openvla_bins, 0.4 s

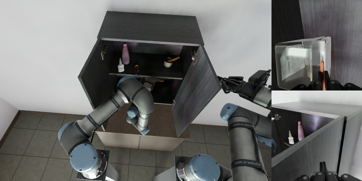R 408 -58 700, -54 -44 71, 82 -46 34, 0. L 81 -17 1306, 35 -61 71, 10 -73 -67, 8. Camera 1180, 2 -57 -82

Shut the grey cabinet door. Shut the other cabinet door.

128 128 128 128 128 128 0 128 130 131 130 128 128 1
